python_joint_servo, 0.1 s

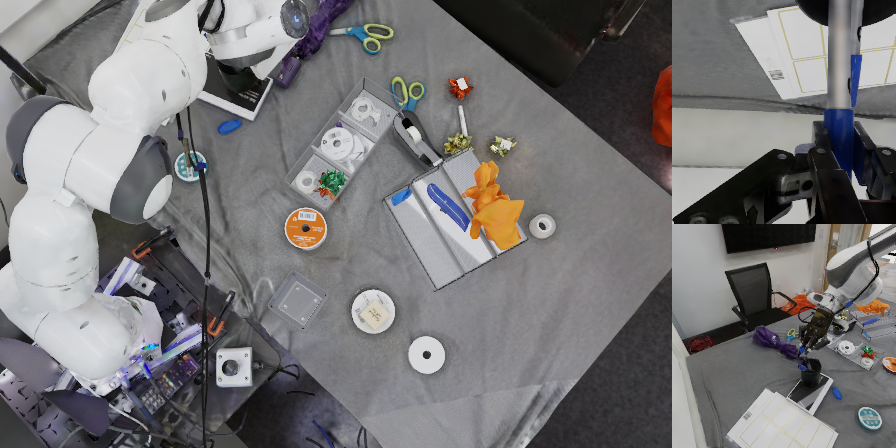R joints 7 29 11 -103 51 127 -115, 600 321 211, -9 69 -72, -99 -9 4, 18. Camera 264 -367 1351, 17 16 -97, 70 -72 0
arm.servo_j([0.116, 0.515, 0.188, -1.803, 0.889, 2.215, -2.000])
arm.gripper.move(0.018)

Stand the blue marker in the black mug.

arm.servo_j([0.104, 0.543, 0.199, -1.804, 0.930, 2.262, -2.059])
arm.gripper.move(0.000)
